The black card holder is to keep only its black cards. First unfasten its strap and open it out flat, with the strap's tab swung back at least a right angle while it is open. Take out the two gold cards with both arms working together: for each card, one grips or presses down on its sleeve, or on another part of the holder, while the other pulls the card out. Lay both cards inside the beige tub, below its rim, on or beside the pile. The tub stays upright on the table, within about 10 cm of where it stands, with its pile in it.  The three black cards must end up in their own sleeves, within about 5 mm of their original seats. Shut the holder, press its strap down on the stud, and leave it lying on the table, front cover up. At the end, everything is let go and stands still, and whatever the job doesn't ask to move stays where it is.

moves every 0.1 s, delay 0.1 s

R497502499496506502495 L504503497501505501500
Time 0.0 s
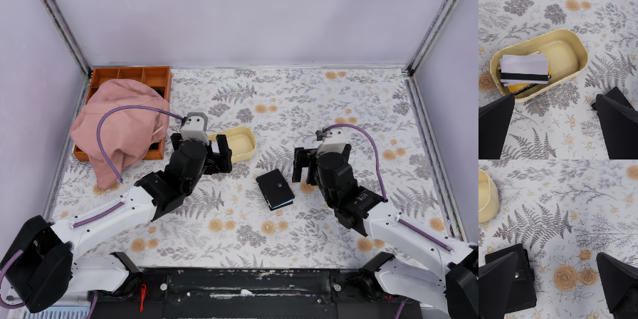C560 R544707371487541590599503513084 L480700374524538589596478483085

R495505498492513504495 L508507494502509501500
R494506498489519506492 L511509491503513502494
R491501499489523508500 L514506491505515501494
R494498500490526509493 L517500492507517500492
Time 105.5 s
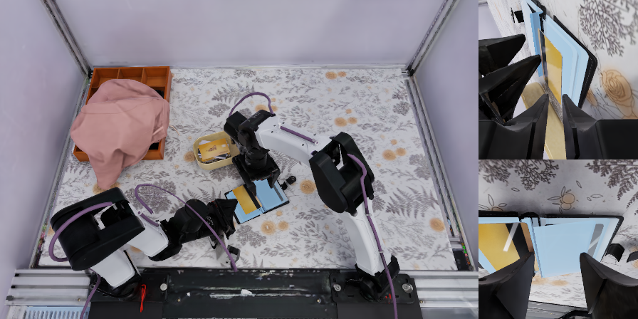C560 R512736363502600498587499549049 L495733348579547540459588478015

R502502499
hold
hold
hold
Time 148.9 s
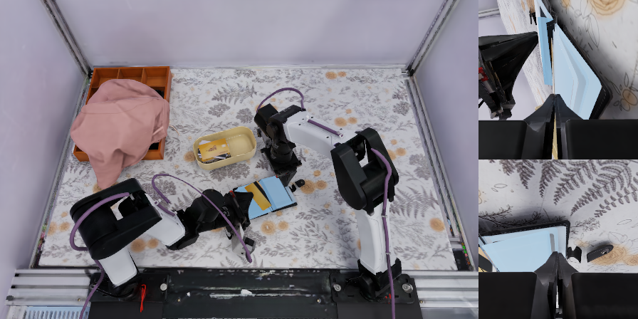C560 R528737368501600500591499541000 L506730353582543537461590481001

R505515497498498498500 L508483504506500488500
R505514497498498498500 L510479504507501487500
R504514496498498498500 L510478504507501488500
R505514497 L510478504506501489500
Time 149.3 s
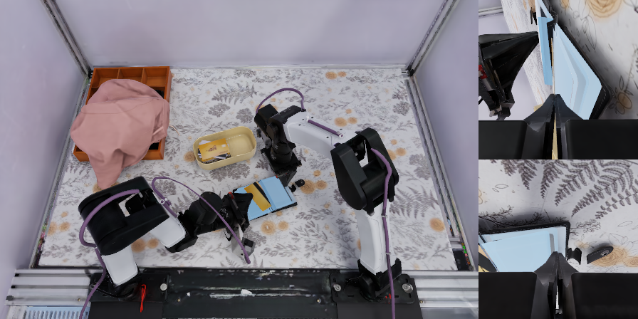C560 R528737368501600500591499542000 L506731352583540537464591481001

R505514497 L510477504506501490500
R505513497 L510477505506501490500
R506514497 L510478504506501491500
R506514497 L510478504507501491500
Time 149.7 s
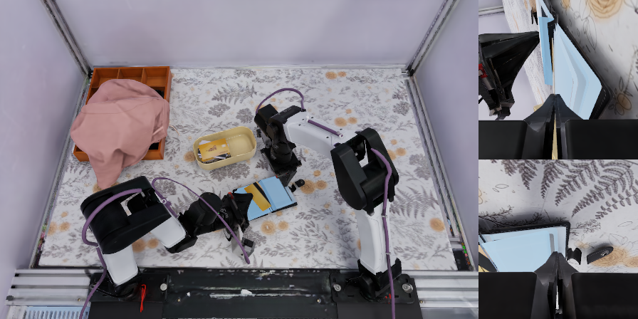C560 R528737368501600500590500543000 L506731352584540538465592481001

R506513497 L510478504507501491500
R505514497 L509478505506501491500
R505513497 L509478506506501492500
R505513497 L509478505506501492500
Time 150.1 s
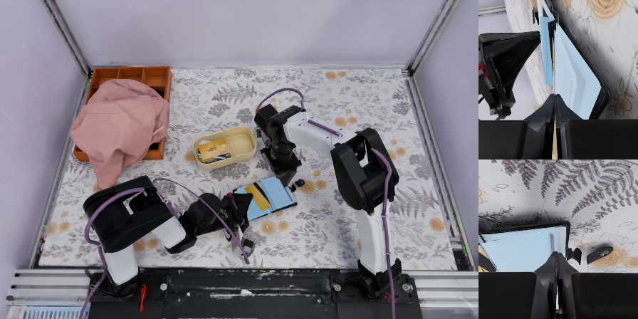C560 R528737368501600500590500543000 L506731352584538538466592481000

R505514497 L509479504506501493500
R505514497 L509480504505501493500
R505513497 L508481504505501494500
R505514497 L507482504505501494500
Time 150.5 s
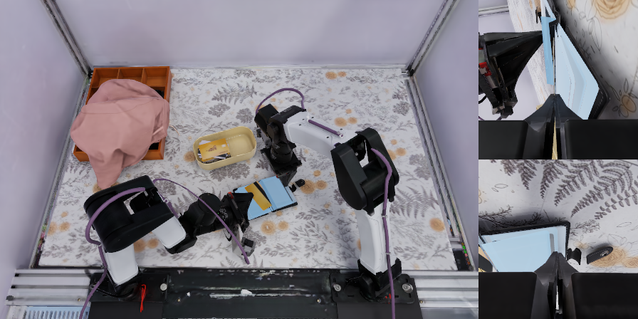C560 R528737368501600500590500543000 L507730353585537538467593482000

R505514497 L507483504504501494500
R505513497 L507484503504501495500
R505513497 L507484503504501495500
R505513497 L507484503504501495500
R505513497 L507484503504501495500
R505514497 L507485503504501495500
R505514497 L507485503504501495500
R505513497 L506485503504501495500
R505513497 L506485503504501495500
R504513497 L505486503504501495500
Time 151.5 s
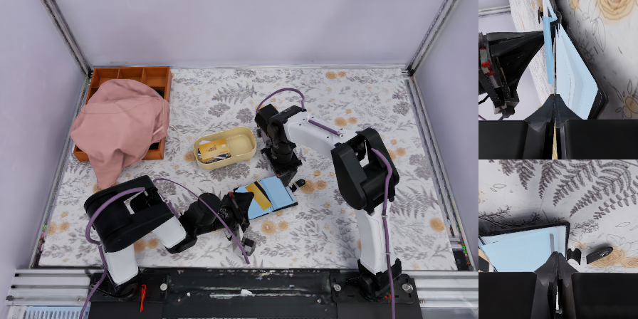C560 R528737368501600500590499543000 L507729353585536538468593483000

R504513497 L505486502503500495500
R504513497 L505486502503500495500
R503513497 L505487502503500495500
R503513497 L504487503503500496500
R503513496 L503487503503500496500
R503513496 L503488502503500496500
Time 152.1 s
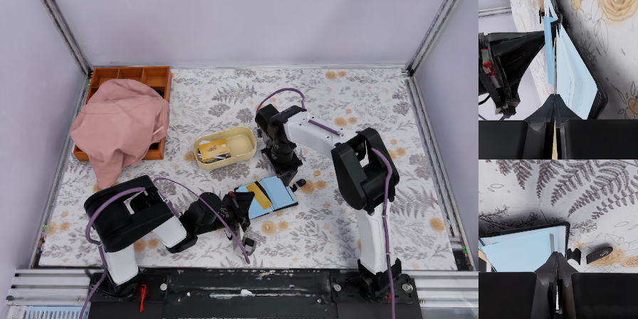C560 R529737368502600500590498543000 L508729353585536538468593483000

R502513496 L503488501503500496500
R502513496 L503488501503500496500
R502513496 L502488502503500496500
R502513496 L502488503503500496500
R501513496 L502488502503500496500
R502513496 L503489501503500496500
R502513496 L503489501503500496500
R502513496 L502489502503500496500
R502513496 L502489502503500496500
R502513496 L502489502503500496500
R502513496 L502489501503500496500
R502513496 L502489501503500496500
R503498497 L502491502502500498500
R503484498 L502494502502500500500
R513482501 L502496502501500501500
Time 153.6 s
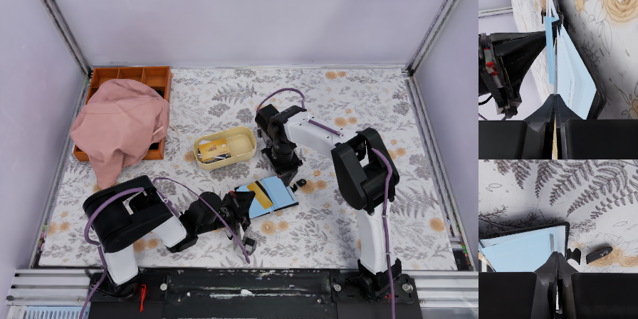C560 R529737367502600499590498544000 L508728353586536537469593483001

R521482504 L501499503500499503500
R527487505 L499505503499499505500
R531491505 L497511502498498508500
R524501501 L494518500497498509500
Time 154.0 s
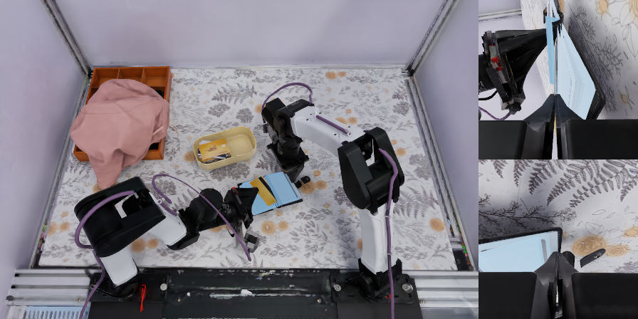C560 R535732370501600499591499542000 L511722354587532537471595486001

R519510498 L491524499496497509500
R515516498 L487526499496496509500
R514518500500499497500 L486525500496496509500
R513517503501499497500 L487522501497496507500
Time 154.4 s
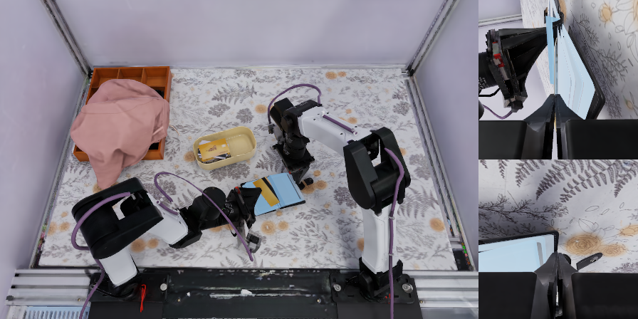C560 R536734368499600497590502543000 L512723353587534534469594485001

R514513505501499496500 L487520502498496507500
R515513505501499495500 L488517502498496506500
R516514505501499495500 L489516502498496505500
R516517505501500494500 L489515501498497505500
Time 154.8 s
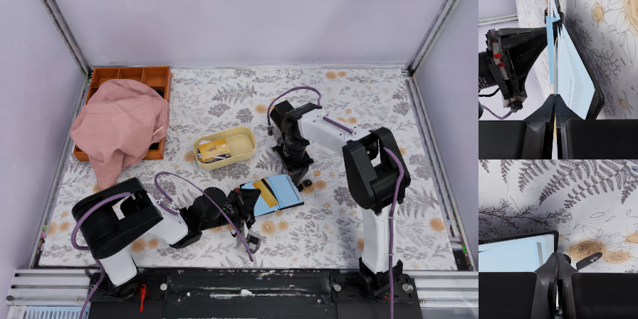C560 R535736368497600498590504543000 L511725353586536535467593484001

R517519503500500494500 L490515501498497504500
R518518503500500493500 L491513500498497504500
R519517502500500492500 L493511500498498503500
R520515502499500492500 L494509500499498502500
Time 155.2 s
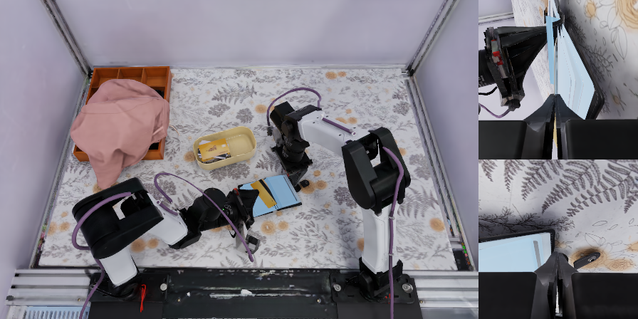C560 R534738369495600499590505543000 L510726353585538536466593484001

R520514501499500492500 L496508500
R520513501498500492500 L496507500
R521513500498500492500 L498506500
R521512499498500491500 L498505500
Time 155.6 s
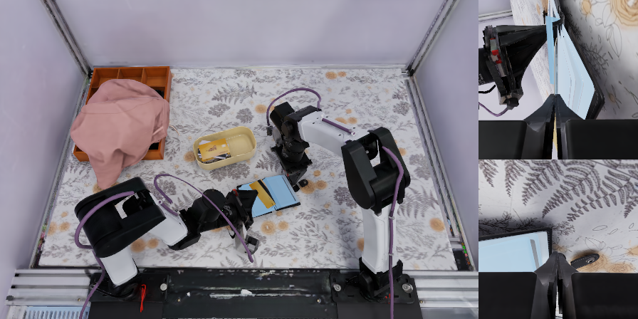C560 R534738369494600500590505543000 L509727353585538537466592484001

R521511499498500492500 L498504500
R520510499498500492500 L498503500
R520510499498500492500 L498504500
R520510499498500492500 L498503500
R520510499498500492500 L498503500
R520510499498500492500 L498503500
R520511499498500492500 L498503500
R520510499498500492500 L498503500
R520510499498500492500 L498503500
R520510499498500492500 L498503500
R520510499498500492500 L499503500
R500500500500500500500 L500500500500500500500
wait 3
R510512504 L488495495
R520523509 L475490489
R528533512 L464485484
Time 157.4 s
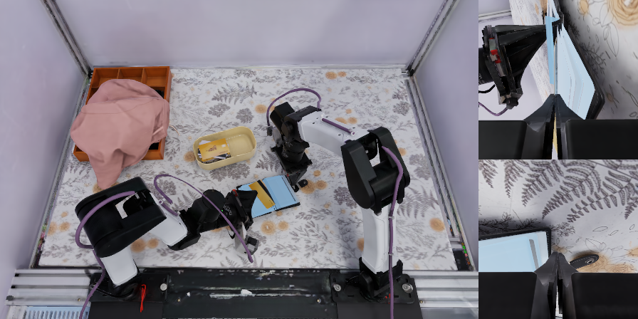C560 R534738369493600499590507543000 L508727353585539537465592484001

R534538514501500496500 L461480482
R500500500500500500500 L500500500500500500500
R500500500500500500500 L500500500500500500500
R507495502502500493500 L511500505
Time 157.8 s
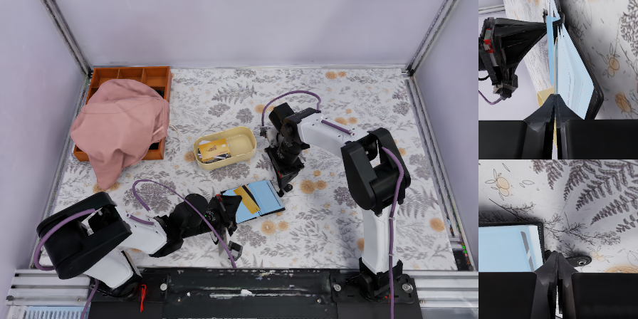C560 R525738367476597494587524543000 L499727349583542538463591481000

R503495500501500495500 L509492500501502497500
R503496500501500495500 L509492499501502497500
R504496502502500496500 L509492499501502497500
R503481502502500496500 L509492499501502497500
R503467502501500496500 L509492499501502497500
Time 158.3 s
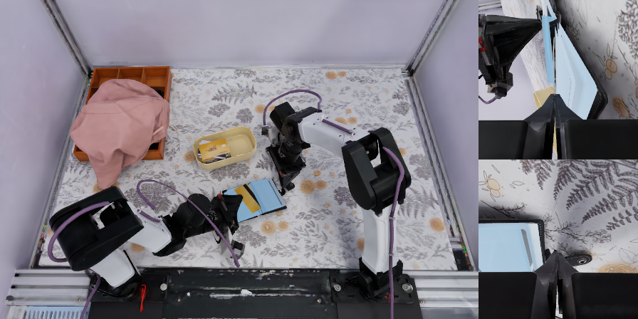C560 R526737367478597495588522543000 L499728350582542539463591481000

R504465502501500496500 L509492499501502497500
R504467501 L508495497500503499500
R507475498500507499536 L508500495498504500500
R510478499501514501536 L507502494497505501500
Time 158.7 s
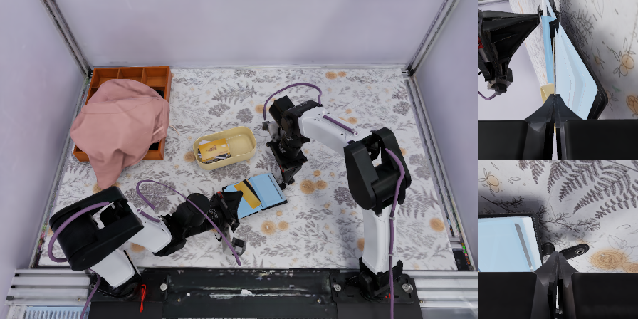C560 R528733368484599495589517543005 L499725352582538542466592483000

R508479501501521502530 L509502495497504501500
R507480500501526501500 L510504495497504501500
R504483500500528501500 L511503497497503501500
R501486499499528500500 L511503498497503501500
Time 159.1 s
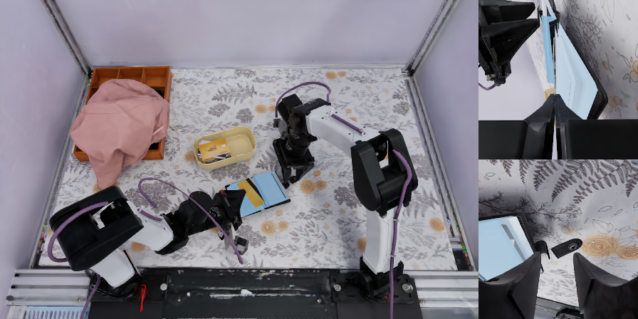C560 R534731369486599498596514525035 L502723352583537541467593485000

R501487499499529500500 L511506498497502502500
R500487499499529500500 L511507499497502502500
R501486499500530501500 L512508499497502502500
R501486500500531501500 L512507501497502501500
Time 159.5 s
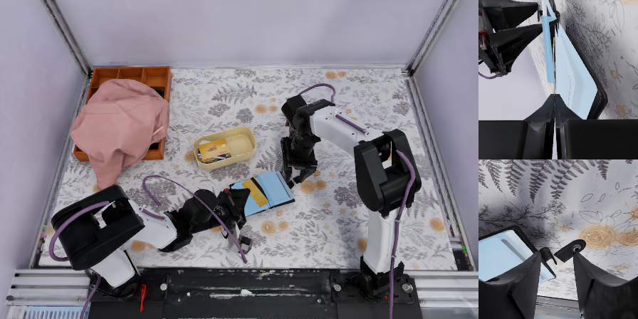C560 R536732369490599498599510501035 L505723353584538539465592484000

R501486500500531501500 L512508502498502500500
R500486501500531500500 L512509501498502500500
R501487501500530500500 L512510500498503500500
R502487501500530500500 L512509499498504500500
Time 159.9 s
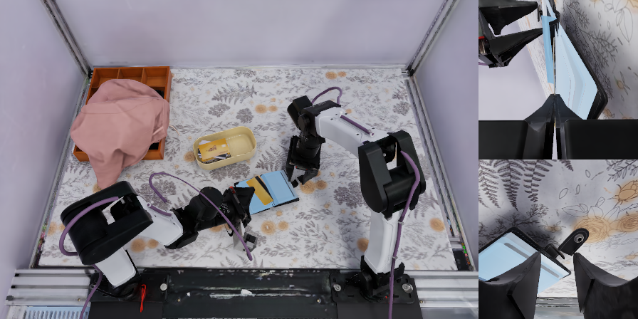C560 R538733368492600499597507475035 L508725354584539539465592484000

R503486500500531500500 L510506499498503499500
R503486500500531499500 L507504498498503499500
R502486500500531499500 L504504497
R503487499500530499500 L503505496
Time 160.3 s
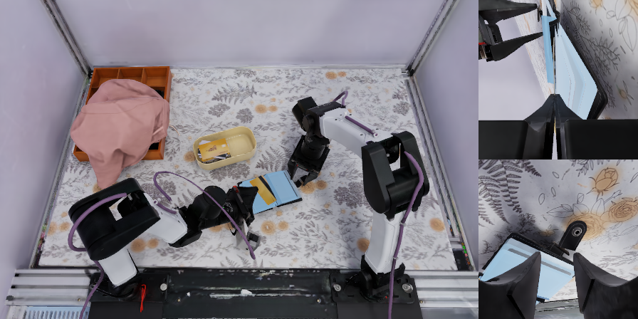C560 R540733369495600499587504451035 L510725355584538538465592484000

R504487499500531499500 L503505497
R504487499500531498500 L502505497
R504486499500531498500 L502505497
R504487497499531498500 L501503498
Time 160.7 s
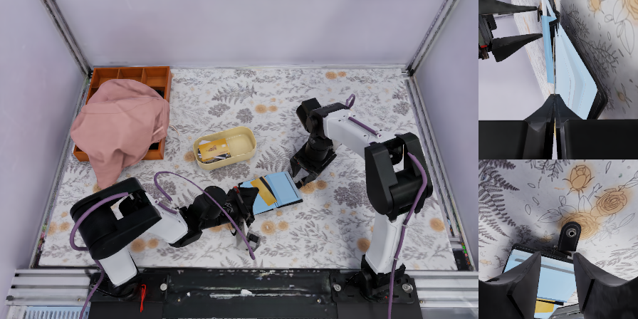C560 R542733369498600499572501430035 L510726354585539536465592484000

R505488495498531498500
R506488495498531498500
R504487495499524499500
R502487495499516499500
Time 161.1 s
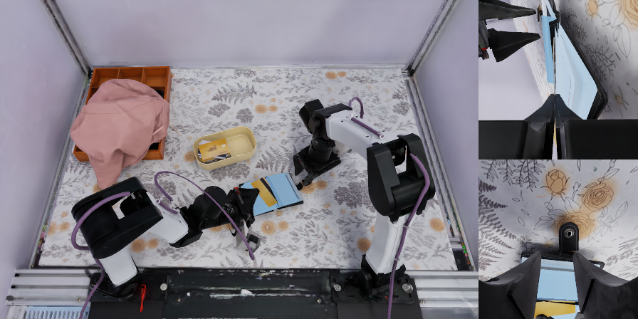C560 R544733369500600498554498416035 L511726354585538535465592483000

R500486496500510500500
R500487496500506500500
R499487496500504501500
R499487496500504501500
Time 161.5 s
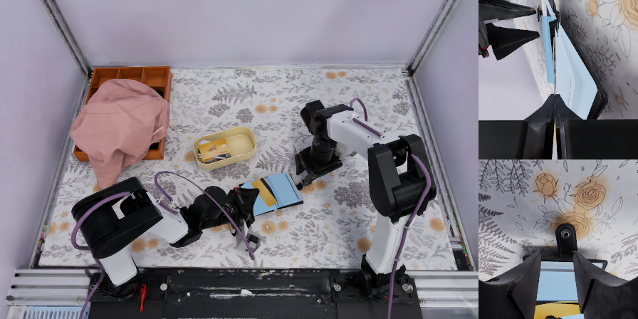C560 R544733369501600497547497412035 L511726354585538535465592483000

R499488496500503501500
R499491498
R498495499
R498499500
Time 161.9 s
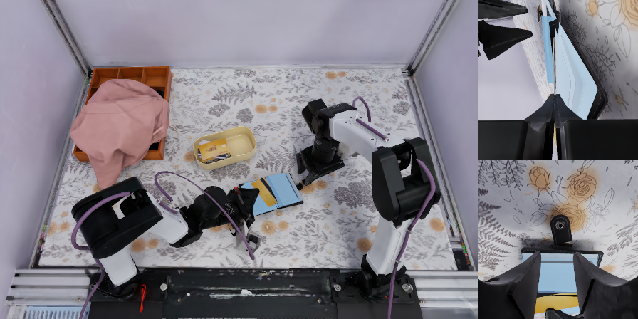C560 R545730367501600497544497410035 L511726354585538535465592483000

R497499502
R498499503
R498499503
R498500502
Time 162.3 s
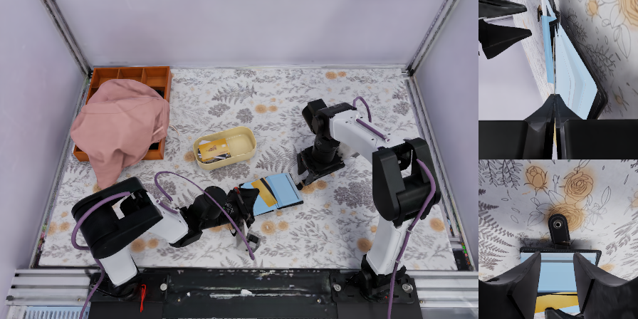C560 R545730367501600497544497410035 L511726354585538535465592483000

R498500502
R498501501
R498501501
hold
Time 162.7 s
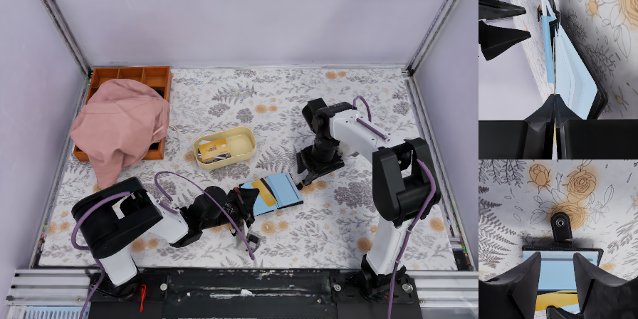C560 R544729367501600497544497410035 L511726354585538535465592483000

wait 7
R503502500 L500503500
R506503500 L500506500
R508504499 L500508500
R510506497 L500507500
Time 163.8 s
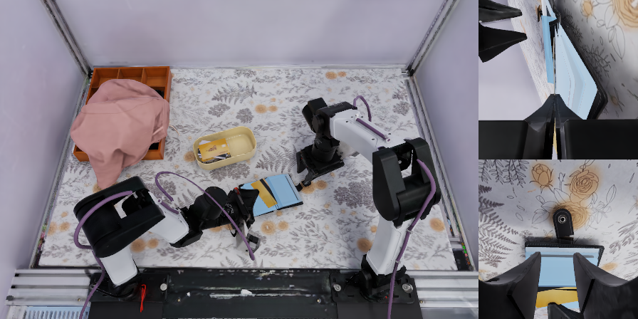C560 R545729368500600498543498410035 L510728354585540535464592482000

R508511496 L500502501
R507516494
R505520492
R504522493
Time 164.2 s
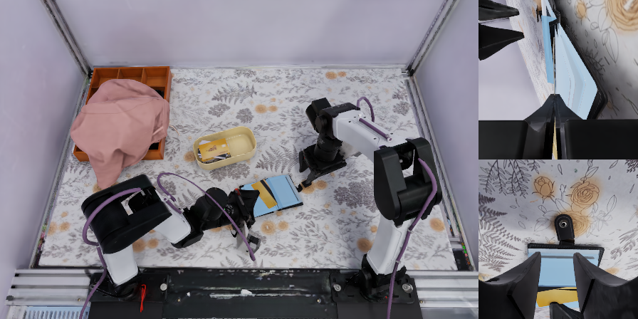C560 R546731369500600499543499410035 L511729354585539535465592483000

R504522493
R504518494
R504516494
R504515494 L498502499
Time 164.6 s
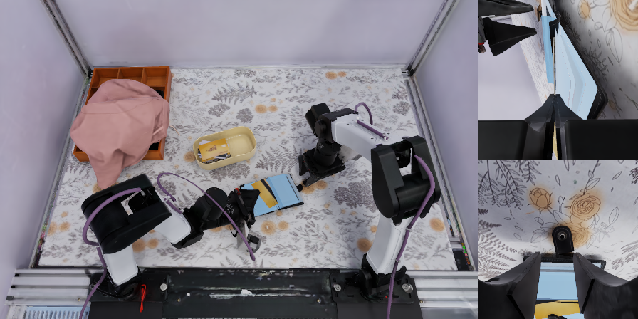C560 R546735369500600499543500410035 L511728354585538535466592483000

R504516493 L498502499
R504517492498498499500 L498502499
R504517492498498499500 L498503499
R504514492498498499500 L499502499
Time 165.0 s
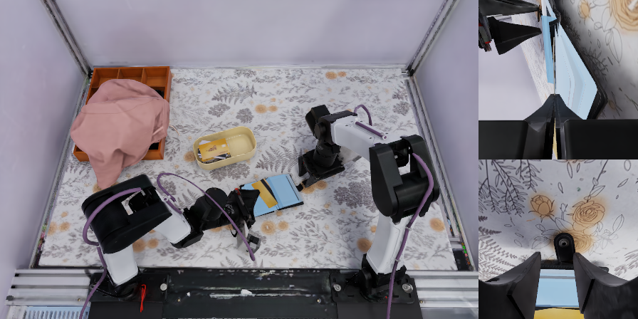C560 R546737369499600500543500410035 L511728354585538535465592483000

R505512492497499498500
R505511491497499498464
R505511491497499498464
R505511493498499498476
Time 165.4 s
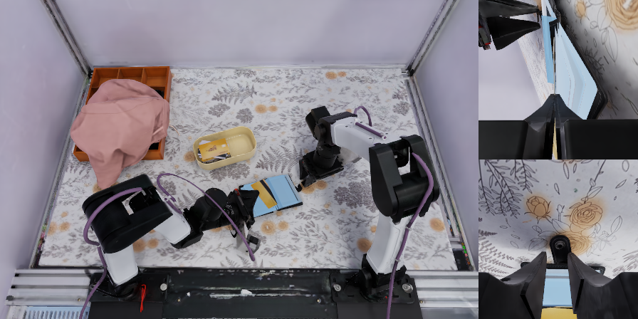C560 R547738368499600498544498410000 L510729354585539536465592483000

R503511497
R503510497
R504510497
R505510497
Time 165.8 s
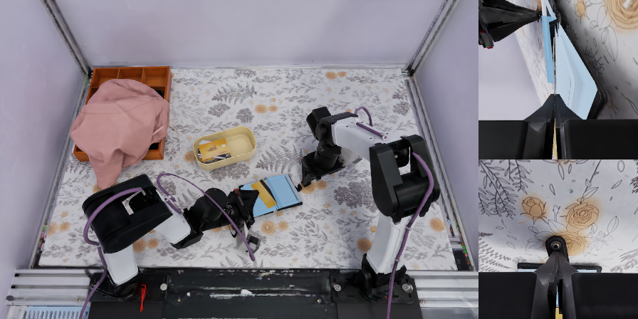C560 R547738368498600498544499410000 L510729354585539536465592483000

R505510497
R505510497
R505510497
R505510497499500497500
R505510497499500497500
R505510497499500497500
R505510497499500497500
R505510497499500497500
R505510497499500497500
R505510497499500497500
R505510497499500497500
R505510497499500497500
R505510497499500497500
R505510497499500497500
R505510497499500497533
R505510497499500497533
R505510496499500497528
R510511486494500494500
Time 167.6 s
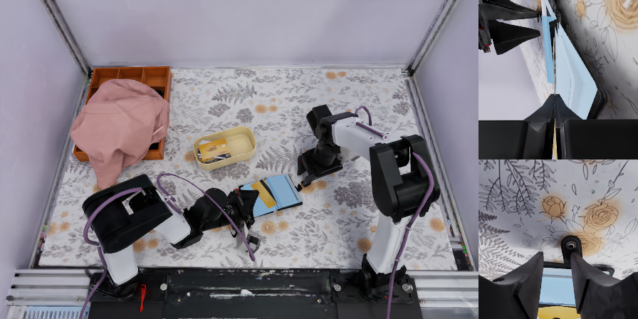C560 R545738371495600503543505410031 L510729354585539536465592483000

R511511485494500494500
R511511485494500494500
R511511485494500494500
R510513485494500494500
R510516485494500494500
R510518484494500494500
R510520484494500494500
R510520483493500494500
R510520483493500494500
R510520483493500494500
R510520483493500494500
R510520483493500494467
R510520483493500494467
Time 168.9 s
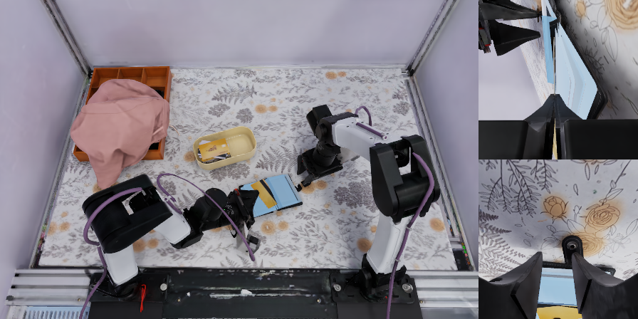C560 R545738371495600502544504410027 L510729354585539536465592483000

R509520486495500494478
R504519496498500495500
R504519496498500495500
R504519496498500495500
R504519496499500495500
R504519496498500495500
R504519495498500495500
R504519496498500495500
R504519496498500495500
R504519495498500495500
R504519496498500495500
R504519496498500495500
R504519496499500495500
R504519496498500495500
R504519496498500495500
R504519496498500495500
R504519495498500495500
R504519496498500495500
R504519496498500495500
R514529499498500495500 L486496495
R523539502498500495500 L472491491
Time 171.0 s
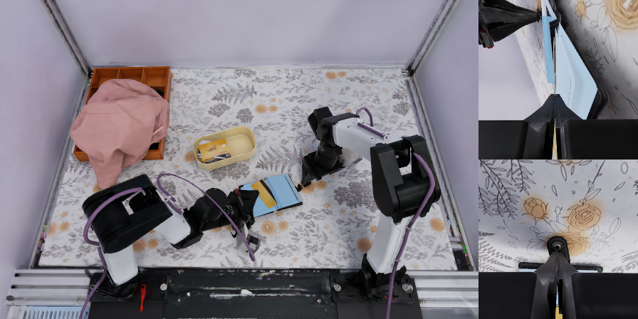C560 R546738368496600498544500410000 L510729354585539536465592483000

R532549505499500495500 L459488486
R500500500500500500500 L500500500
R500500500500500500500 L500500500500500500500
R496493497 L511508506
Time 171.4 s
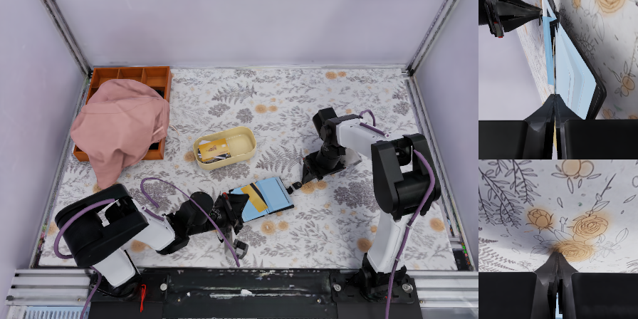C560 R548740370492600499543503410000 L506728351586539534465592482000

R493494494 L502502502
R492493495 L502497503
R494494496 L502497504
R494494496 L502497504
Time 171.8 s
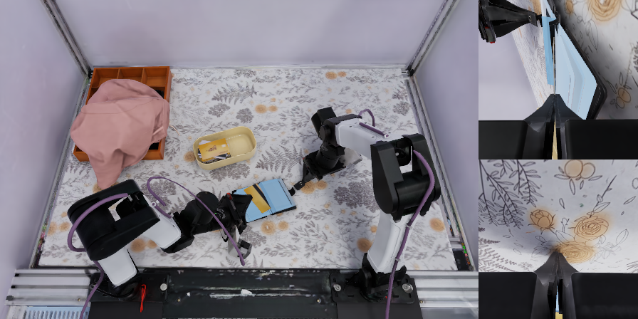C560 R547740369492600499543503410000 L506729350585540533465592481000

R496482498502493503514 L502497504
R498470501504486507506 L502497504
R500459503507480510505 L500491503501500498500
R502449506510477513500 L498486503499501497500
R499444504513476513500 L496481502498502496500
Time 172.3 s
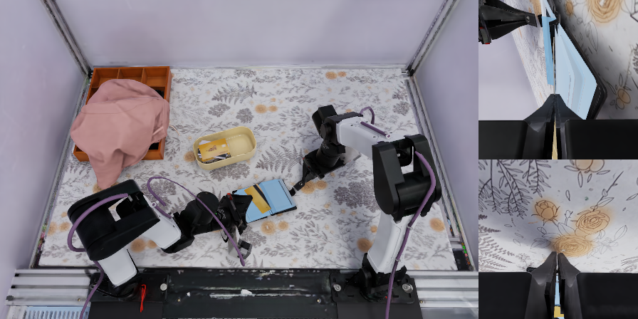C560 R547737370489599500552506415002 L506728350586539533465592482000

R496444499513476513500 L495480500496503496500
R490450492513474512505 L492485499495503497500
R487455490514473512505 L491493497493504499500
R488459490515474512505 L489497495492505499500
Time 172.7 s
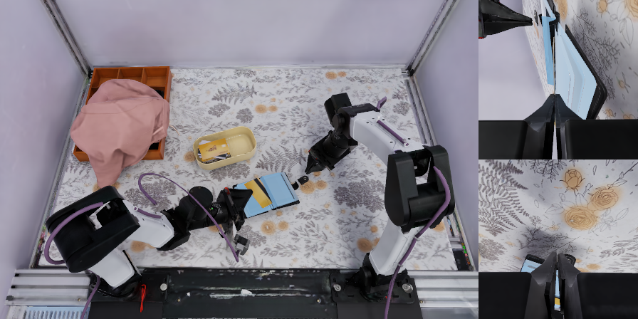C560 R546725371478597508566521428004 L506719350589533531472594483000

R489460490515474511500 L488498495491505498500
R489461489516474511500 L487498494490506498500
R490463488517473511500 L486500492489506497500
R490463488517474511500 L484503490489507498500
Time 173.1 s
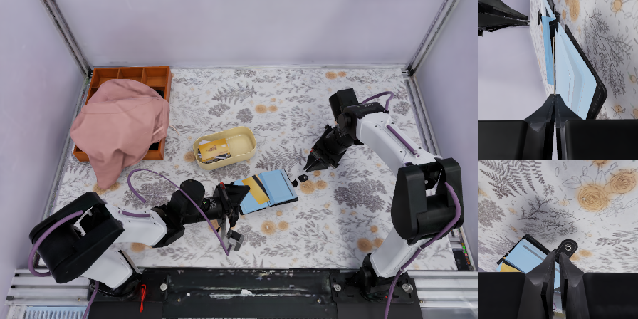C560 R543715369466593514579536451006 L503714351592528526477595479000

R491463487518474510500 L484505488489507498500
R491464487518475510500 L482508487488507498500
R492465487518476509505 L482510486488507498500
R492465486518476509506 L483510486487508498500
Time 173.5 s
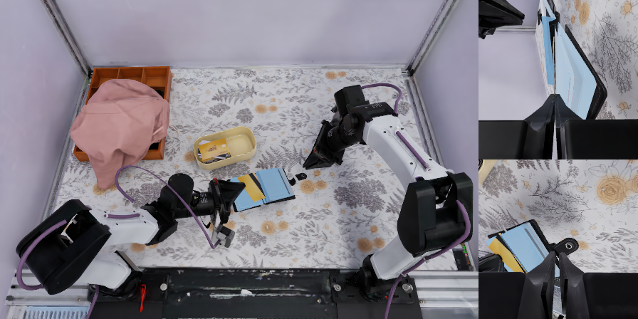C560 R540706367455587519584548475007 L500710350595523520482595475000

R493465486519476509500 L484509486487508498500
R491464487520476509500 L484508486487508497500
R490463488521476509500 L484508485488508497500
R489463488521476508500 L484509485487508497500
